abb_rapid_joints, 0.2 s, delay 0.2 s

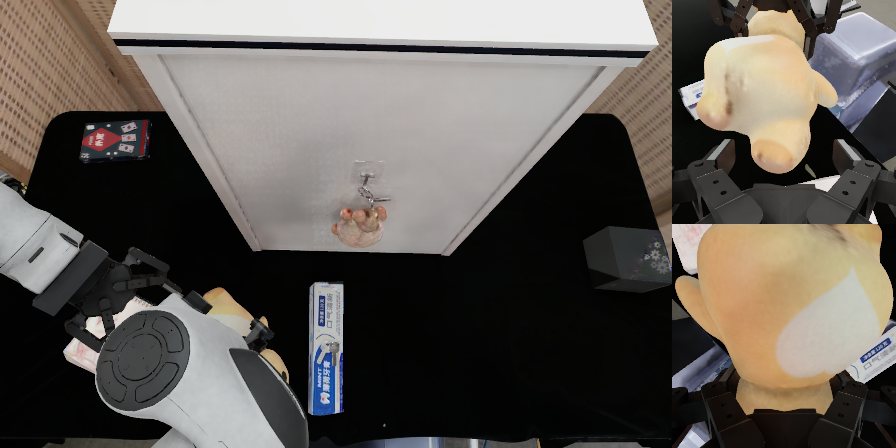R joints 33 4 13 -132 -1 136 -53, 357 128 176, 1 0 -100, 82 -57 0, 72. L joints 95 47 -82 -128 9 105 71, 415 263 185, -33 -64 -70, -89 46 0, 85. Camera 351 -9 800, 37 2 -93, 8 -100 1
T_ROB_R: MoveAbsJ [33.1,3.9,13.5,-131.7,-1.3,135.6,-52.8], vmax, fine, tool0;
T_ROB_R: g_MoveTo 71.5;
T_ROB_L: MoveAbsJ [95.5,47.4,-82.4,-127.7,9.3,105.3,71.4], vmax, fine, tool0;
T_ROB_L: g_MoveTo 85.0;

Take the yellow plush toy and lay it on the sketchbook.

T_ROB_R: g_MoveTo 34.6;
T_ROB_L: MoveAbsJ [93.5,47.5,-80.3,-129.5,10.4,109.2,71.3], vmax, fine, tool0;
